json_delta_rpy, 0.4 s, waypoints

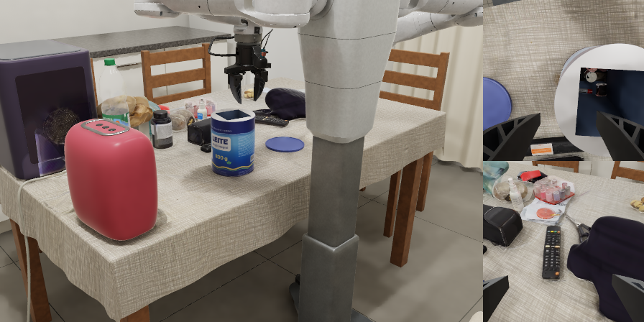R 362 -406 208, 75 33 -58, 40 -92 -1, 89. L 291 24 210, 1 0 -100, 18 98 0, 60. Camera -684 958 577, 67 -63 -39, -68 -73 0

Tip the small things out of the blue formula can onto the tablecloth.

{"left": {"position": {"x": -5.8, "y": -0.3, "z": -80.2}, "rotation": {"roll": 0.4, "pitch": 0.4, "yaw": -3.5}}}
